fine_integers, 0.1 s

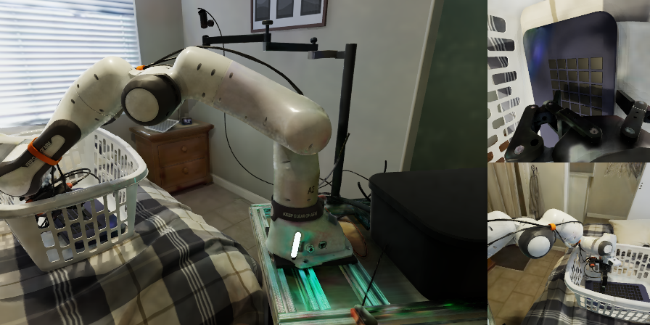R 664 -219 1, -31 -29 -91, 74 52 -42, 86. Camera 188 656 513, -9 -94 -34, -100 9 0
66412,-21898,62,-13388,-26134,6180,8560

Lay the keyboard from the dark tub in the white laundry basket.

68603,-21622,-200,-13456,-26418,5996,8557
